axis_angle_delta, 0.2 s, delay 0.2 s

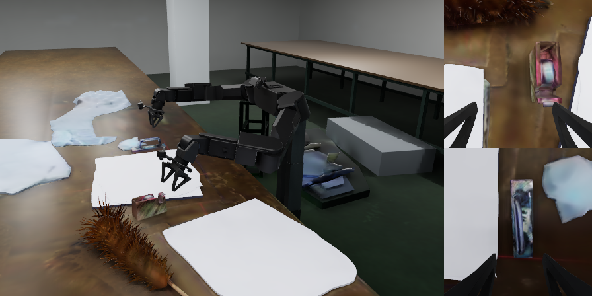R 652 -382 155, 29 1 -96, 5 -100 0, 53. L 723 372 142, 55 13 -83, 24 -97 0, 88. Base. Camera 983 1736 787, -31 -89 -34, -95 33 0

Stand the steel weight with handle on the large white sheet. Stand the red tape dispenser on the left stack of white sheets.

right position: 1.6 0.6 -4.1; rotation: -0.15 -0.08 0.99 1.2; gripper: 5.5
left position: 3.7 -5.1 -4.6; rotation: -0.75 0.40 0.53 0.7; gripper: 9.0
base: 0.0 0.0 0.0
